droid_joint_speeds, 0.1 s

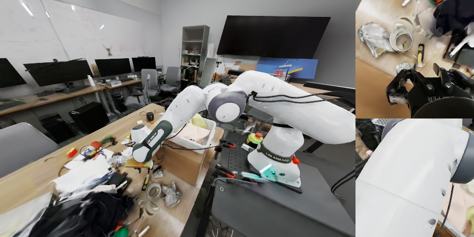R joints 22 70 3 -74 16 142 72, 621 317 96, -10 21 -97, 88 48 1, 52. Camera 272 515 789, 39 -72 -58, -87 -49 2

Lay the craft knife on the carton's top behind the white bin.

[0.01, 0.11, -0.01, 0.14, 0.00, -0.03, 0.00, 0.48]
